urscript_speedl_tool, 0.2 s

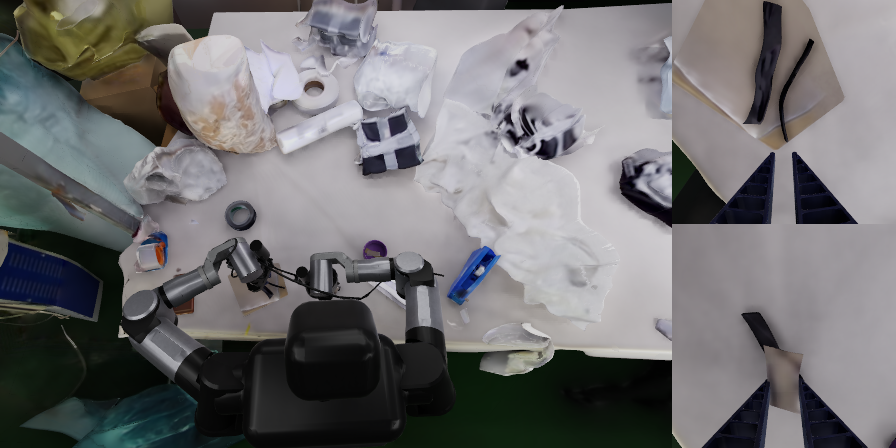R -33 1219 189, 1 100 -1, 23 1 97, 27. L -262 1150 216, 0 100 0, 37 0 93, 18. Camera 1256, -1 94 35, 100 1 0

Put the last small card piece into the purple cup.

speedl(in_tool([0.003, 0.001, -0.145, 0.00, 0.00, 0.00]), a=5) # right
rq_move(255) # right
speedl(in_tool([0.000, 0.000, 0.000, 0.00, 0.00, 0.00]), a=5) # left
rq_move(209) # left
